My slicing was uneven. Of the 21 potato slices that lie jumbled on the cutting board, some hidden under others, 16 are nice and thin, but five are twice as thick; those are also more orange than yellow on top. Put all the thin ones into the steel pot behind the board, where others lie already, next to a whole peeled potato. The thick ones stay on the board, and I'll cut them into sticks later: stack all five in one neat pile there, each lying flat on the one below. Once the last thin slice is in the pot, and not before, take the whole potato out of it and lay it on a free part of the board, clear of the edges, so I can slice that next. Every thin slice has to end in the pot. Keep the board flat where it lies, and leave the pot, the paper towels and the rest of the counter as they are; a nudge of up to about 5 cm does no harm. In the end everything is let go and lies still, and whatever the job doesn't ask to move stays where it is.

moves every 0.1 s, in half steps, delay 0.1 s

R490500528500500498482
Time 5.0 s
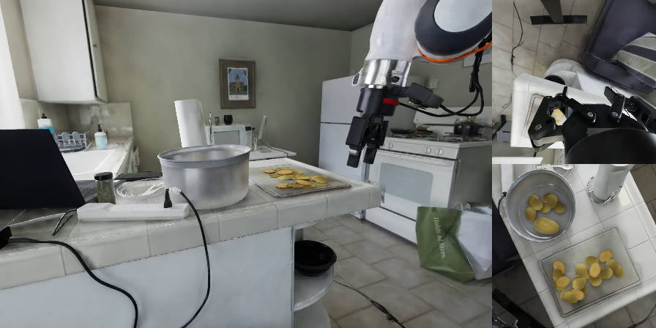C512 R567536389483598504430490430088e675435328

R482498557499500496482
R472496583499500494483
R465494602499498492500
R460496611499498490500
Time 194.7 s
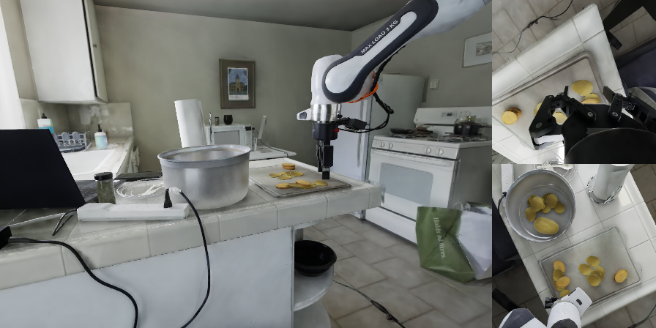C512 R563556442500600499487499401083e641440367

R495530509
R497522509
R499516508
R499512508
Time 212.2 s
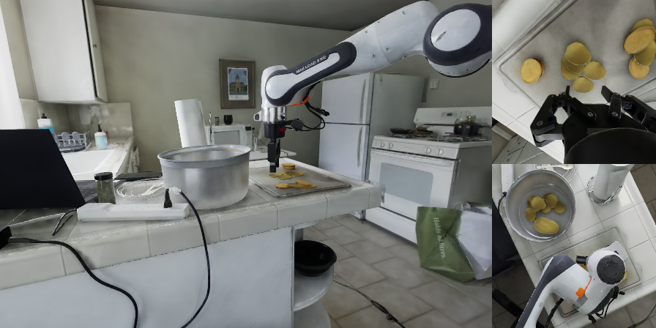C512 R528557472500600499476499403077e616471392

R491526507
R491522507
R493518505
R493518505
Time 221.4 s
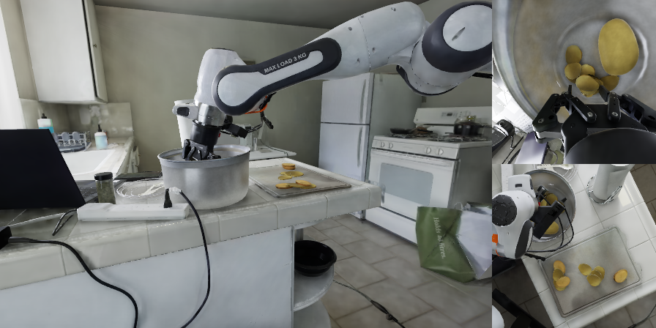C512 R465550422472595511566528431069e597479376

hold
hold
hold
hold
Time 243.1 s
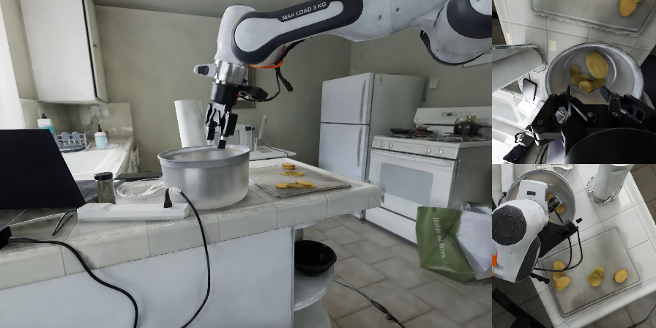C512 R482525432476597510548521415073e608465376

R571486540488538498500
R575492543489540496500
R570496538489536496500
R573500540491538495500
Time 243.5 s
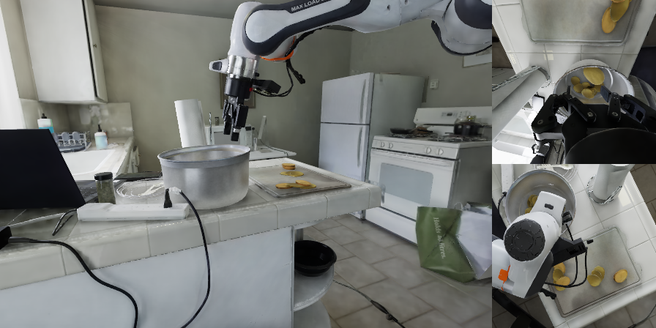C512 R494522439480598508531514406073e613460377

R577504541489540496500
R570506538491536497500
R573514540491538497500
R575518541491540495500
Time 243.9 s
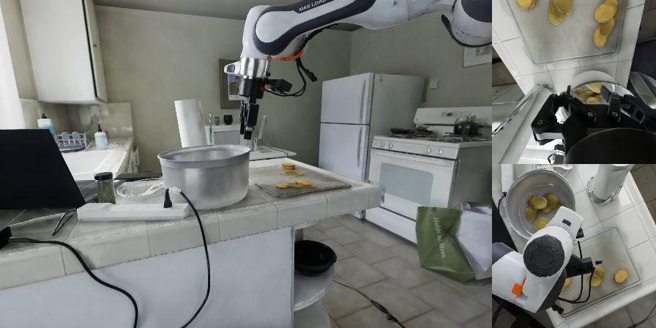C512 R503523445484598507517509402073e617457377

R568520534493536497500
R568526536493538497500
R568532536493540497500
R560530534493536497500
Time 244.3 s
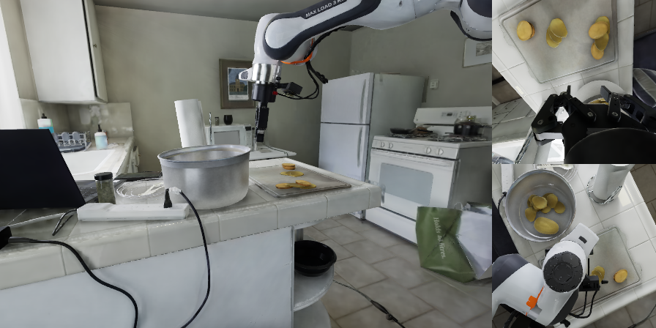C512 R514526451488599505499505400073e620455378

R558536538495538497500
R557542540495540497500
R550540535498536498500
R550544537498538498500
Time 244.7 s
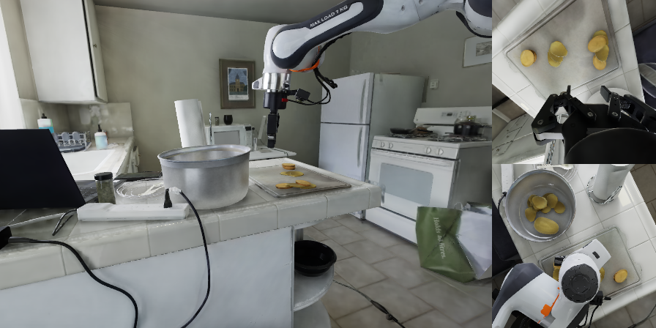C512 R526534457493600502480501402073e623454379

R552546539498540498500
R546540536498536498500
R548542539500538498500
R546544540500538498500
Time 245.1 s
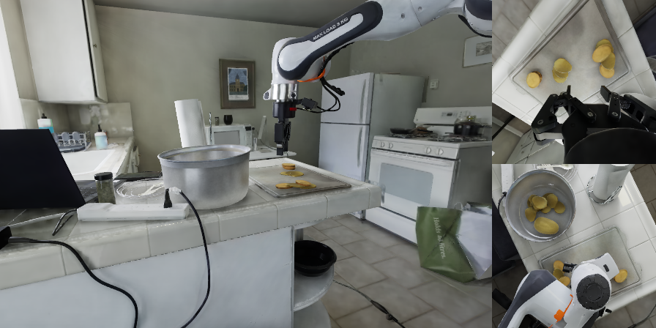C512 R535541461497600500463499407073e624454380

R540544539500536498500
R534540537502532500500
R525536535502528500500
R517532532502524500500
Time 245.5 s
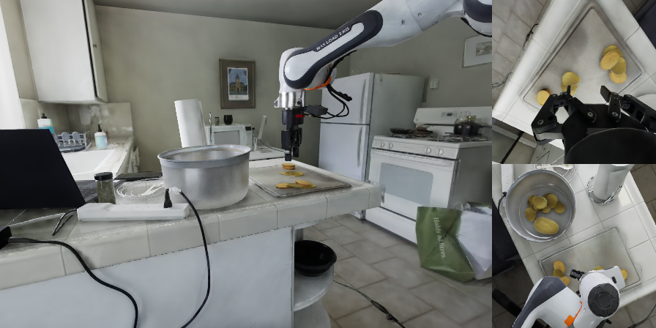C512 R544546465500600499449499414073e625454382

R506526525502520502500
R500522524504514501500
R498522525505512503500
R498520525505510503500
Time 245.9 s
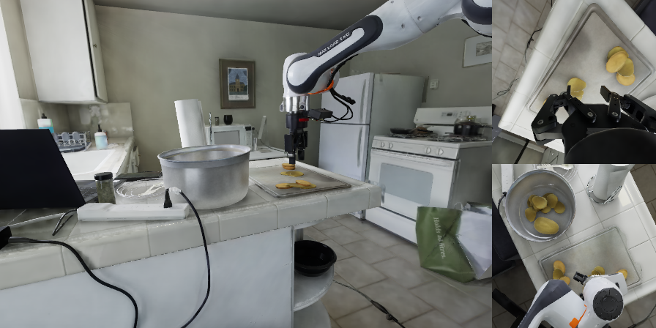C512 R547549467502600498444499417073e626454382

R498520525505508503500
R495518523505508503500
R495518523505506503500
R495518523505506503500
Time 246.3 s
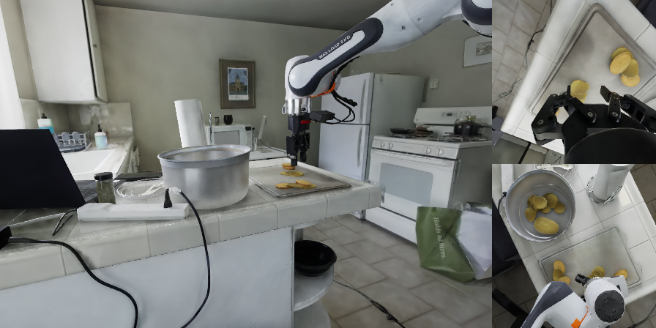C512 R549551468502600498442500418073e626454383

R491516522505506503500
R489512520505504503500
R487510518505504503500
R485508518505504503500
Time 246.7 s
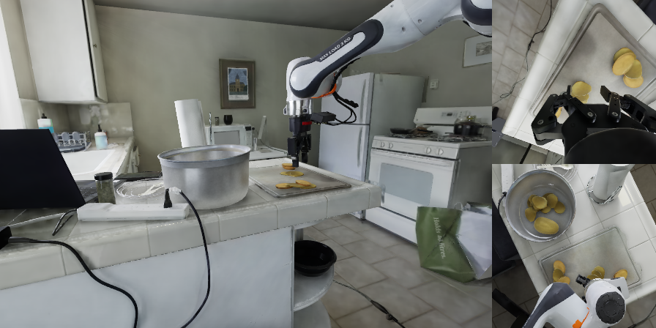C512 R550551468502600498442500419073e626454383

R485508518505504503500
R485508518505504503500
R486508516
R490506512
R491502509
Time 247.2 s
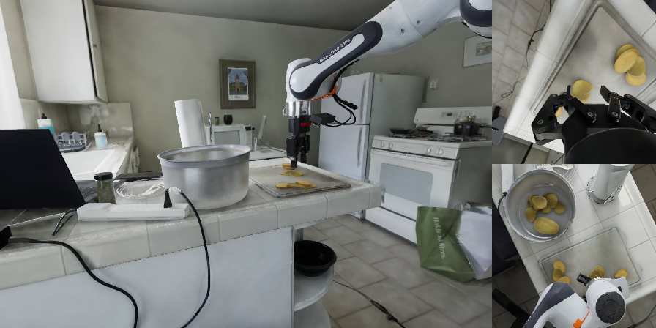C512 R549552470501600500440500420073e626455383

R493498505
R495496505
R496496503
hold
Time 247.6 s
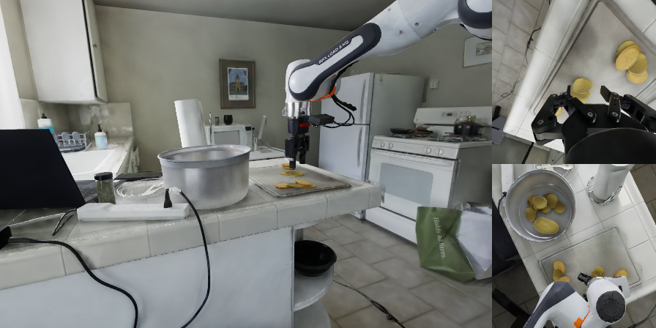C512 R548553471500600500440500420073e626455384

hold
R504500499
R506500499
R506500499
R506500499
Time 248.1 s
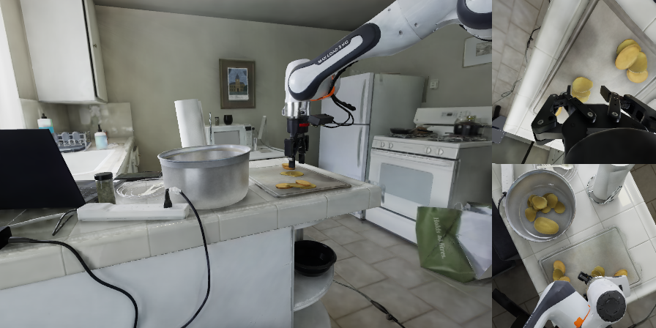C512 R548553471500600500440500420073e626456384

R504500499
hold
hold
hold
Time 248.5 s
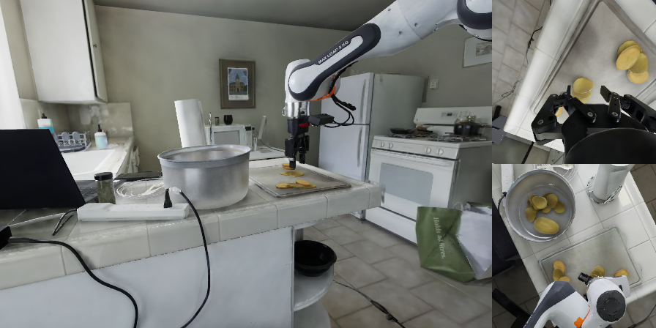C512 R548553471501600500440501420073e626456384

hold
R498516502500498500505
R497532505500494500505
R495542505500496500505
R493544507
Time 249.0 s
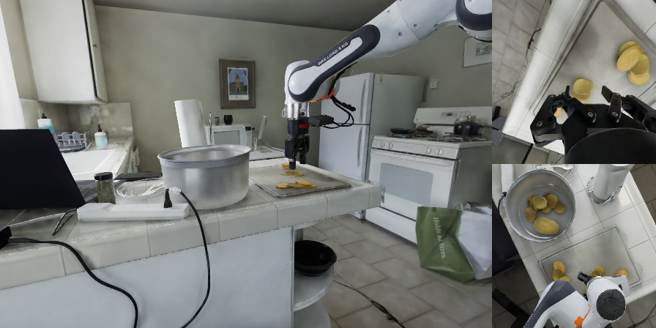C512 R548554470502600500440501420078e625456384

R492538511
R492530511503496504500
R492520511503496504500
R492516511503496504500
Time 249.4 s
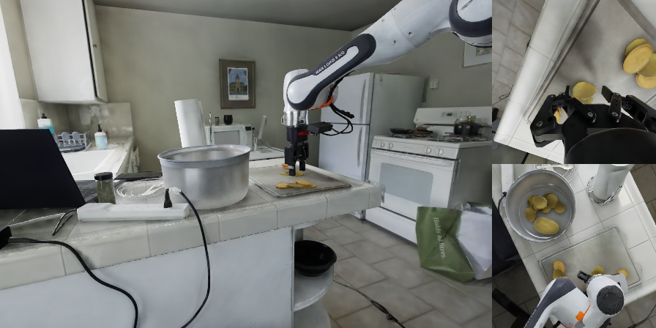C512 R548560471502600499441500420078e624458386

R491512509503496504500
R493512509503496506500
R495512507503496506500
R497510505503496504500
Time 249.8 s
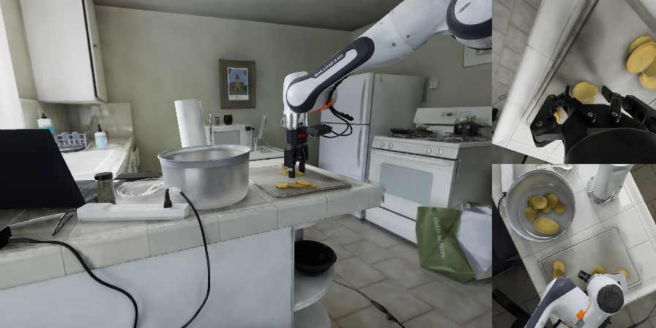C512 R548562471502600499440500420078e624459387

R498510502503496504493
R498510500503496504493
R498510500503496504485
R504514499502496502492
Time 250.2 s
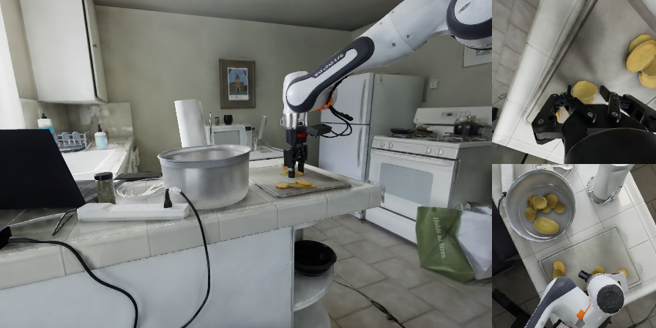C512 R547561471501600499441500420071e624459387

R506514499502496502485
R510518499502496502493
R510518499502496502485
R510520499500496502490
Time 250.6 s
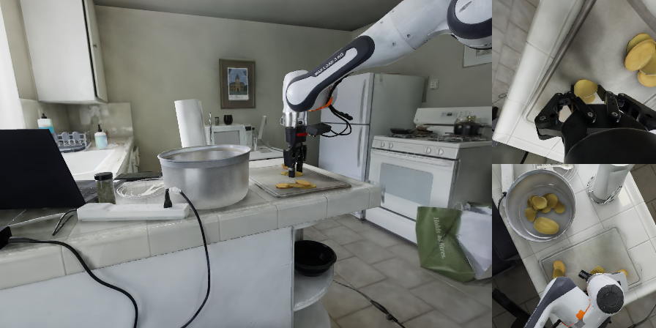C512 R547561471501600499441500419059e624459387

R510520499500496502490
R510520499500496502490
R510520497
R510520497
R510520497
R510520497
R510520497
R508512499
R506504501
R504486501
R505468503
R505458503
R504450501
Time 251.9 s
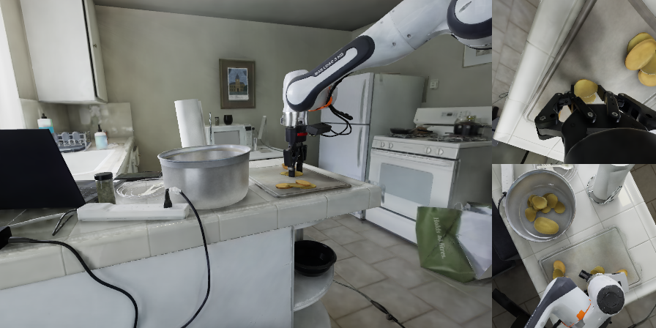C512 R547560472501600500440500420059e624459387

R503452495
R505460493
R505470491
R505478491
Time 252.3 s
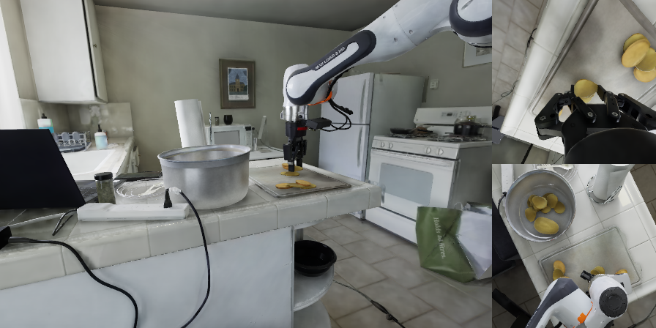C512 R547556473500600500440500420059e624458386

R503484491
R503484491
R503486491
R501488494
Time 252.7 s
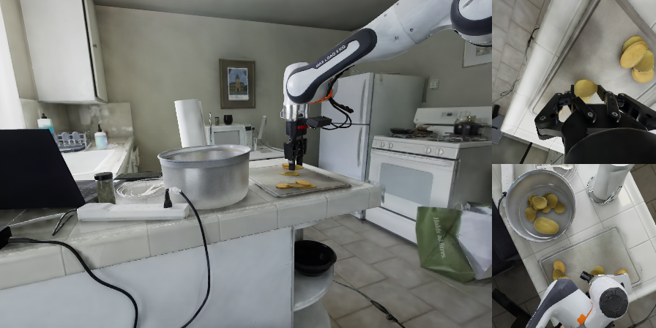C512 R547554473500600500441500419059e625458386

R501494494
R499500496
R499504496
R499504496
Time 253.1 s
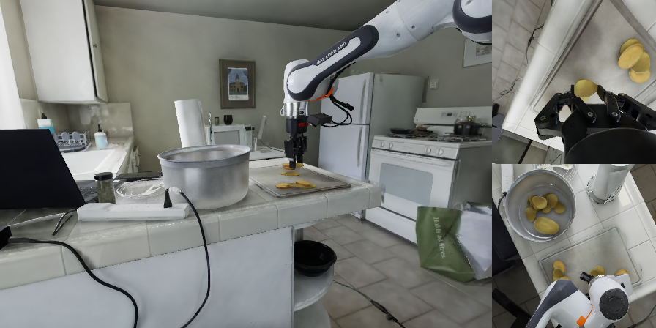C512 R547553472500600500442500418059e625457385

R499504496
R499504496
R500504498
hold
hold
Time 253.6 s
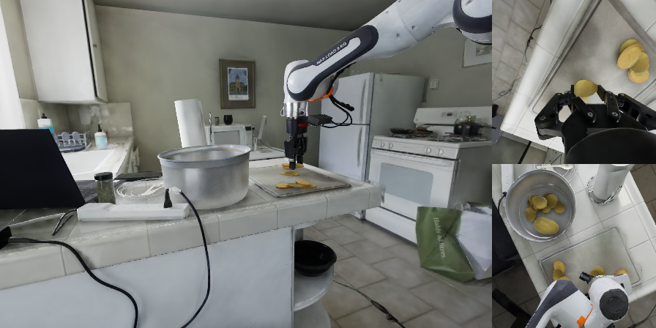C512 R547553472500600499442500418059e625457385

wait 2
R467472481503500504490
R434442461505500507490
R407414445508500511490
R392398437508504513490
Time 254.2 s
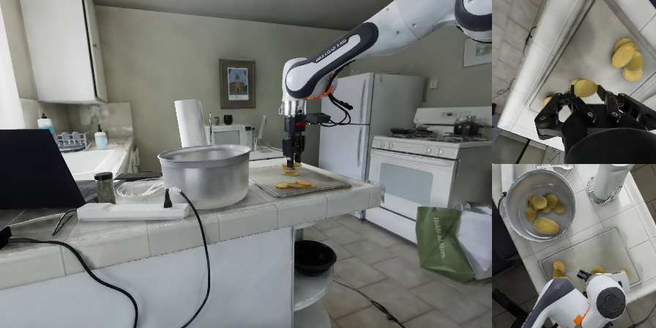C512 R543550469498600500443499418059e625456384

R389392436506506513490
R392396437504506512490
R392406439504506512490
R388412442504506512490
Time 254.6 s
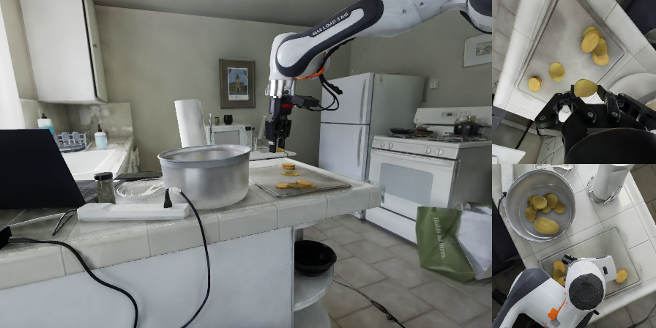C512 R526534458491600504444498417059e623453378

R397434449503506510490
R406450453503506508490
R412464463503508508490
R432480480501508504490
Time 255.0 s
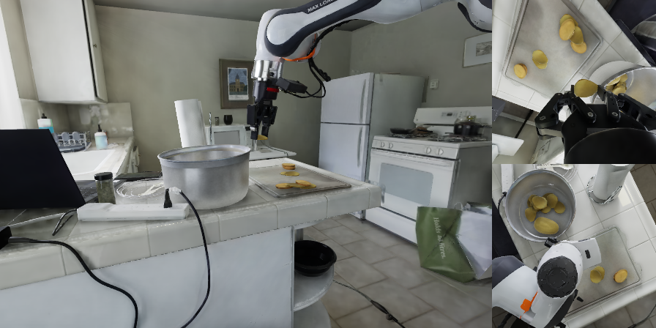C512 R512523448485599506445497417059e620453374

R431490482501508504490
R424496481503506504490
R413496473503506506490
R426498481503506504490
